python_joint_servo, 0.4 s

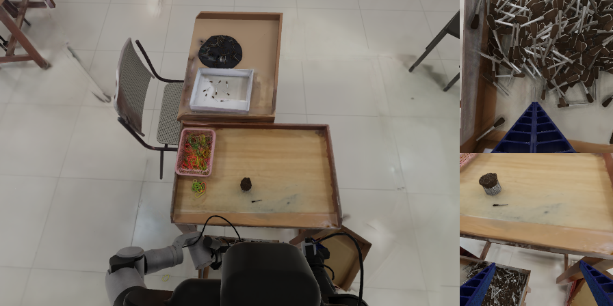R joints 49 -22 15 -143 -7 30 -88, 238 -212 104, 80 14 -58, 18 -98 0, 103. L joints -33 34 -77 -82 40 40 110, 210 72 -148, 2 -33 -94, -100 -8 0, 2. Camera 73 36 1221, 42 1 -91, 2 -100 0
right.servo_j([0.848, -0.388, 0.255, -2.489, -0.123, 0.515, -1.543])
right.gripper.move(0.103)
left.servo_j([-0.571, 0.594, -1.344, -1.428, 0.703, 0.700, 1.923])
left.gripper.move(0.002)

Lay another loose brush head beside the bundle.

left.servo_j([-0.573, 0.635, -1.330, -1.513, 0.694, 0.742, 1.896])
left.gripper.move(0.000)
